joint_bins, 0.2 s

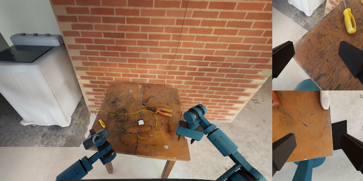R joints 129 -90 56 70 21 -103 -129, 479 -320 63, 1 0 -100, -32 -95 0, 72. L joints -94 -100 141 -86 43 93 -84, 501 269 65, 51 38 -77, 60 -80 0, 72. Torso joints 317. Base. Camera 60 -2 847, 76 0 -65, -1 -100 0

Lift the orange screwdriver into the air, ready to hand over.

128 128 128 128 128 128 128 255 128 128 128 128 128 128 128 255 128 136 127 128
